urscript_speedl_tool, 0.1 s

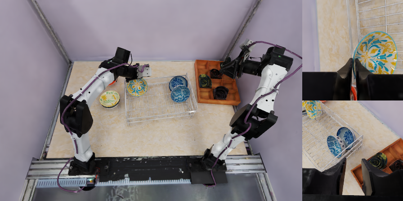R 357 587 530, -76 32 57, 61 2 79, 30. L -60 723 581, 62 69 37, 5 44 -90, 3. Camera 924, 2 86 51, 100 -2 0

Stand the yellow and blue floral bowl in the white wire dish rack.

speedl(in_tool([0.000, 0.000, 0.000, 0.00, 0.00, 0.00]), a=5) # right
rq_move(171) # right
speedl(in_tool([-0.013, 0.003, 0.013, -0.10, 0.02, -0.11]), a=5) # left
rq_move(255) # left
